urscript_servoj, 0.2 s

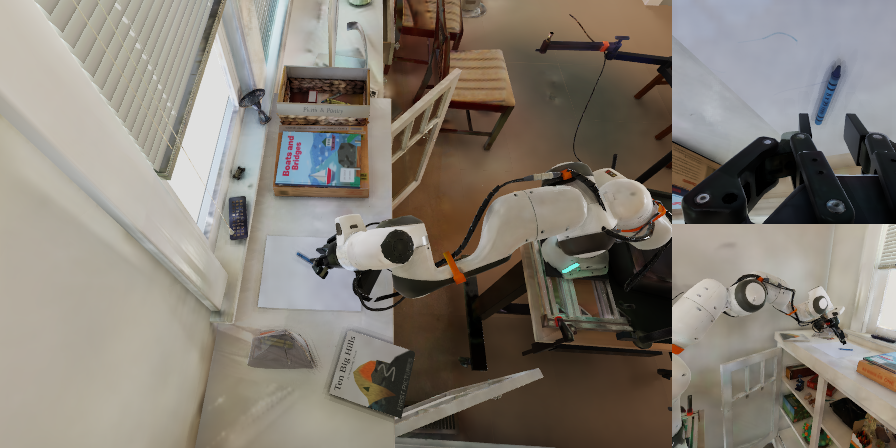R joints 33 45 -23 -64 -10 133 47, 843 202 55, 53 -23 -82, 39 92 -1, 30. Camera 763 595 1024, 4 -46 -89, -100 -9 1
servoj([0.5706, 0.7844, -0.4034, -1.1128, -0.1821, 2.3229, 0.8232])
rq_move(167)

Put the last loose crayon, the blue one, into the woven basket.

servoj([0.5143, 0.8767, -0.3664, -1.0085, -0.1661, 2.3338, 0.7800])
